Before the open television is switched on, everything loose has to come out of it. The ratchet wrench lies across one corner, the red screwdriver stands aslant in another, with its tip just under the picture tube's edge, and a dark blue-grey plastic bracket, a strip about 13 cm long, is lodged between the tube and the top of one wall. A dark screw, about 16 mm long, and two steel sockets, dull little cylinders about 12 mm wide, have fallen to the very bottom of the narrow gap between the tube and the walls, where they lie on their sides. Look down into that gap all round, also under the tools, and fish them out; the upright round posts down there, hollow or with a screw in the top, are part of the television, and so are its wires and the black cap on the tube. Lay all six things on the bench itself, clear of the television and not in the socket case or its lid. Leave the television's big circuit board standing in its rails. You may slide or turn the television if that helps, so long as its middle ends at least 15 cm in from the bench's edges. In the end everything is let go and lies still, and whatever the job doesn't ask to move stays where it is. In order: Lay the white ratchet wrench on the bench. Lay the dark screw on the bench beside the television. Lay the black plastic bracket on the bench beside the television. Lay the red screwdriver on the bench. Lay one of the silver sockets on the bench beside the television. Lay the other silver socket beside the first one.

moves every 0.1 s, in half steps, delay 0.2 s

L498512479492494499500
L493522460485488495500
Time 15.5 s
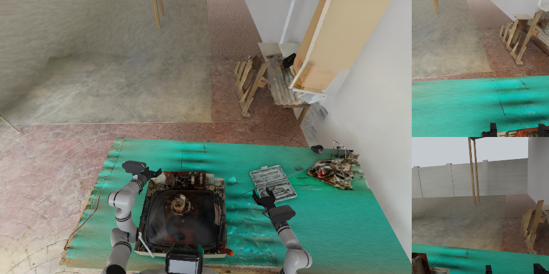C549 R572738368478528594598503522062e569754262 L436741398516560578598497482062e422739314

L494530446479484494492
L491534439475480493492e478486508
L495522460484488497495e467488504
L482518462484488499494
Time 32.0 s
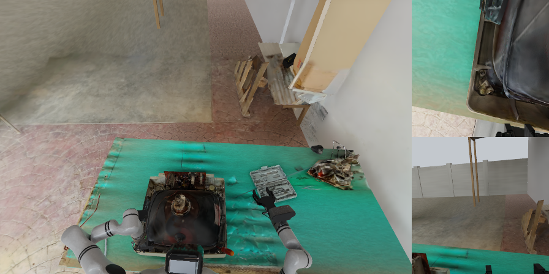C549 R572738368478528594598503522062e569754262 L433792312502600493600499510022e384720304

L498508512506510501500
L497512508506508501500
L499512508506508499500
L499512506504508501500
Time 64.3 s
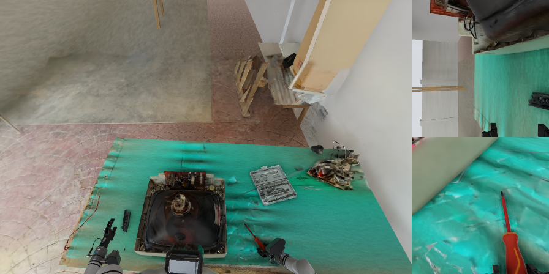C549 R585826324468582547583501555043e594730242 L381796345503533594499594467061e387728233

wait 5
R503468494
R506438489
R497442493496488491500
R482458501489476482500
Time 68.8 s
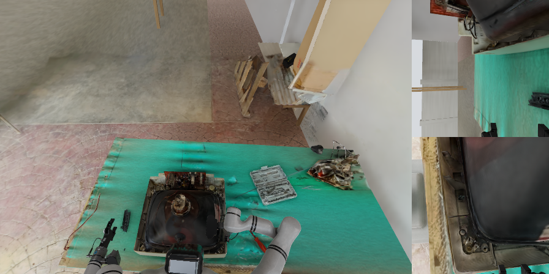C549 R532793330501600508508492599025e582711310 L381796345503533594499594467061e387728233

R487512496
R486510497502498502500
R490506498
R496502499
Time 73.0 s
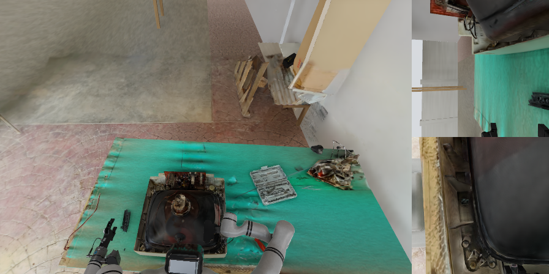C549 R529799329500600508506492599011e581718308 L381796345503533594499594467061e387728233

R550478493498472498490e540488471
R564514483494470497490
R562532485496470497490
R552550485496470497490
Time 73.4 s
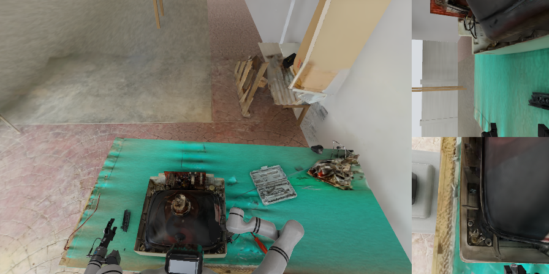C549 R536791328499600507488493599011e586713305 L381796345503533594499594467061e387728233

R539558485496468499490
R533562486496468499490
R531564485494470499490
R516540491496484499490
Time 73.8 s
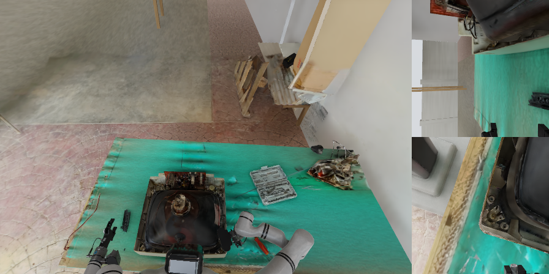C549 R545801325500600504466496594010e592714298 L381796345503533594499594467061e387728233

R516538491498482500490
R524550490498470500490
R523536488496484499490
R512530492498488500490
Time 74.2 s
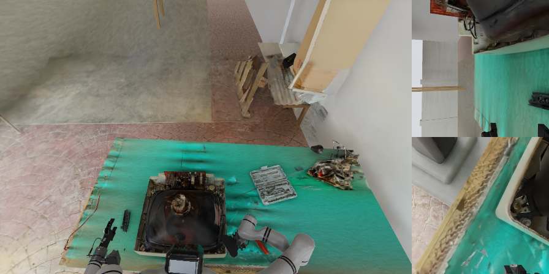C549 R551813323500600502446499584010e594717294 L381796345503533594499594467061e387728233

R511538494498484500490
R512534492498488500490
R502528498
R498526498
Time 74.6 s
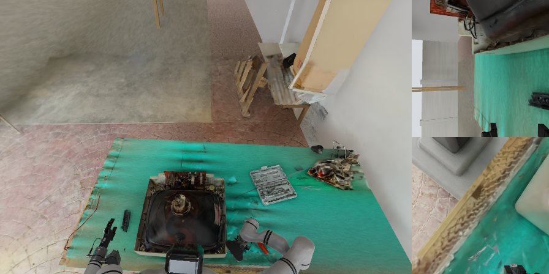C549 R554819322501600500438500579010e594720292 L381796345503533594499594467061e387728233

R496524497
R496520497
R498514498
R498512498
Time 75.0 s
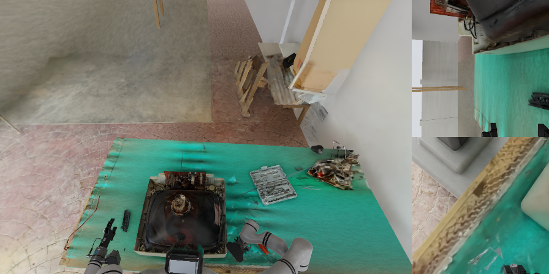C549 R554824322501600500438500579010e593722291 L381796345503533594499594467061e387728233

R498514500
R498516498e493518493
R498514498e495518493
R498508498498500500514
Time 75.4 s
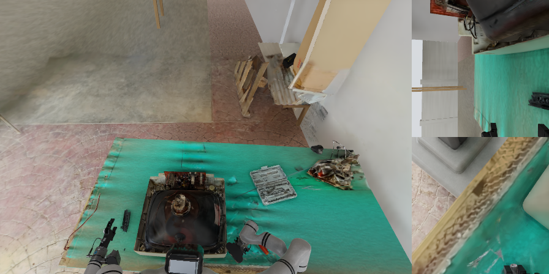C549 R554826322501600501438500578010e592724291 L381796345503533594499594467061e387728233

R498502500500500500512
R498500502500500502509
hold
hold
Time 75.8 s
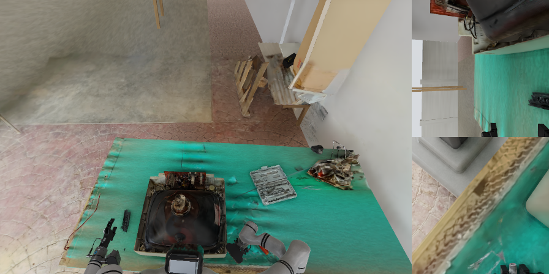C549 R554827321501600500438500578020e592725290 L381796345503533594499594467061e387728233

hold
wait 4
R498470500
R498438500
R494412499502486498500
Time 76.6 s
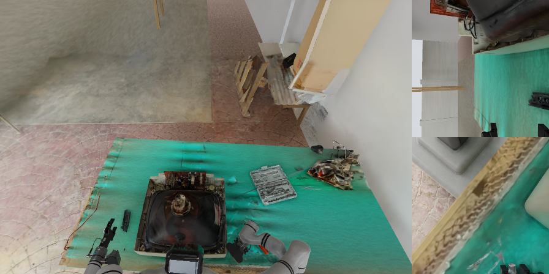C549 R553825321500600499438500579021e593723291 L381796345503533594499594467061e387728233

R491402494502474498500
R481402491502470498500
R477404490503468496500
R459418489502464498500
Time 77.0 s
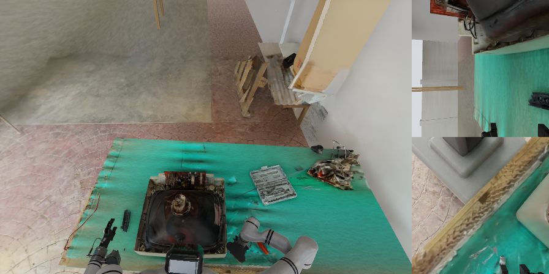C549 R550806320499600500427499569021e595714294 L381796345503533594499594467061e387728233

R445432490502464498500
R435452490502468498500e455498555
R430468491502470498500e447510555
R437480489500474500500
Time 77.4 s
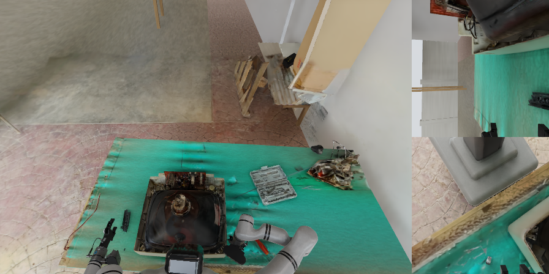C549 R541793317500600502414499552021e592707301 L381796345503533594499594467061e387728233

R437486491500474500500
R433492490500474498500
R431494489500474500500
R431498489502474500500
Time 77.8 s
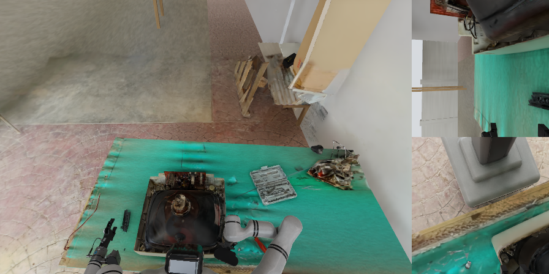C549 R528789316500600502406500535021e581708311 L381796345503533594499594467061e387728233

R431504489502474498500
R431506489500476498500
R459502492500486500500
R469506494500486500500
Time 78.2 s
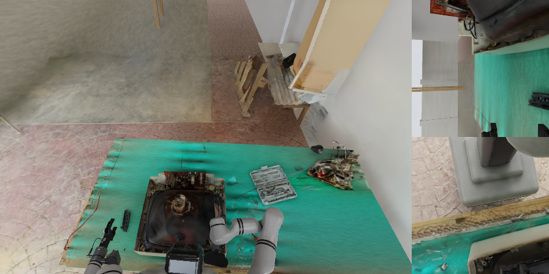C549 R512789313500600503401500517021e565709319 L381796345503533594499594467061e387728233

R464510496500486498500
R462510495500486498500
R470508497500488500500
R480512498502492500500
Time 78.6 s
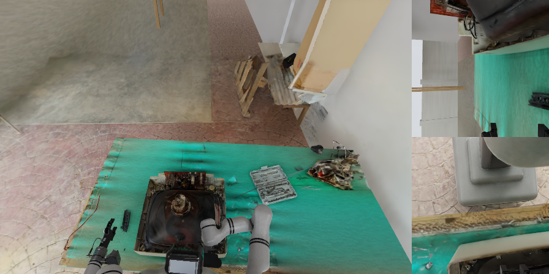C549 R506790313501600503400500508021e557711321 L381796345503533594499594467061e387728233

R488516500502494500500
R490514500500494500500
R492514501500494498500
R492514499
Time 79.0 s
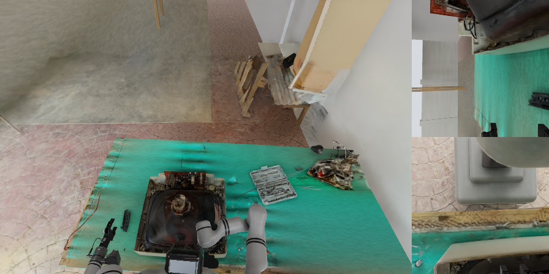C549 R503792313500600504400500504021e554712322 L381796345503533594499594467061e387728233

R492512499500494500500e491516496
R494510501e494514497
R498506500
hold
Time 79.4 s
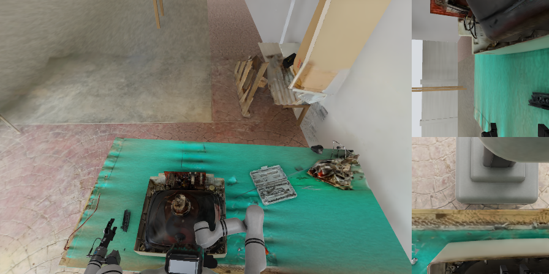C549 R501795313500600504400500501021e552714322 L381796345503533594499594467061e387728233

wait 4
R500522500
R500544500
R498550500
R498548500
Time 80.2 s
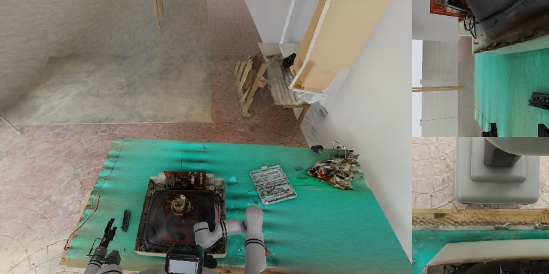C549 R501798313500600504400500500021e552716321 L381796345503533594499594467061e387728233

R498544500
R498542500
R498540500
R500538498
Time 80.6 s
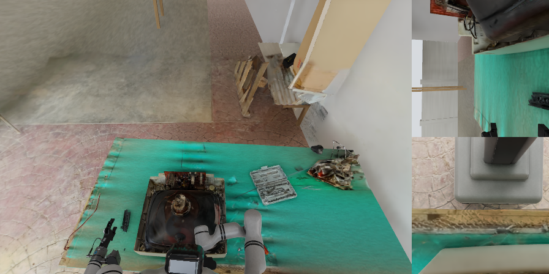C549 R501809313500600504400500500021e553722318 L381796345503533594499594467061e387728233

R498534500
R498530500
R498520498
R500516498
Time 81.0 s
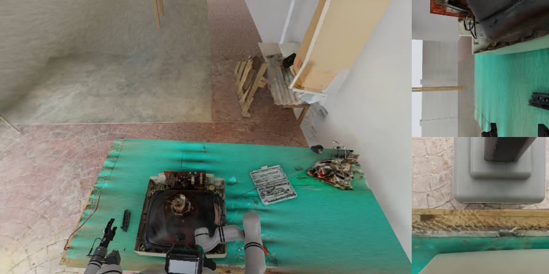C549 R501817314500600504400500500021e553725317 L381796345503533594499594467061e387728233

R498516498
R498512498
R498512498
R500514498
